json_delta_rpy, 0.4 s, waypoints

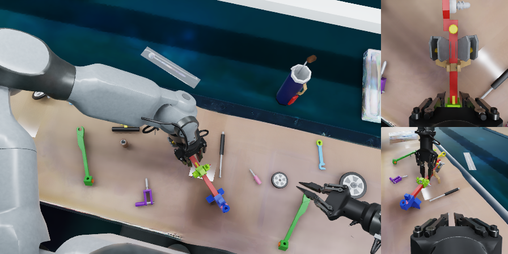R 309 -290 175, 29 74 -61, 93 -37 0, 14. L 324 4 61, -18 -18 -97, 73 -69 -1, 28. Camera 136 -28 1060, 28 7 -96, 24 -97 0

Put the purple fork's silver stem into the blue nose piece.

{"right": {"position": {"x": 0.0, "y": -0.1, "z": -0.2}, "grip": 0.14}, "left": {"position": {"x": 9.1, "y": 9.2, "z": 48.0}, "rotation": {"roll": 1.2, "pitch": -8.4, "yaw": -1.8}}}
